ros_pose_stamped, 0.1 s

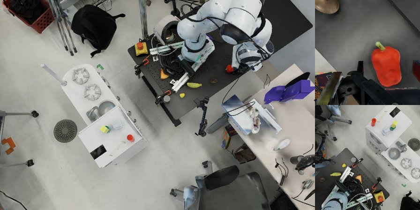R -179 225 570, 23 -19 -95, -63 -77 0, 77. Camera 535 456 2027, -11 -18 -98, -85 53 -1
pose: {position: {x: -0.1795, y: 0.2254, z: 0.5704}, orientation: {x: 0.931, y: -0.333, z: 0.142, w: 0.049}}
gripper: {position: 0.0767}

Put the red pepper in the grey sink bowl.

pose: {position: {x: -0.1812, y: 0.2276, z: 0.5628}, orientation: {x: 0.930, y: -0.334, z: 0.144, w: 0.051}}
gripper: {position: 0.0774}
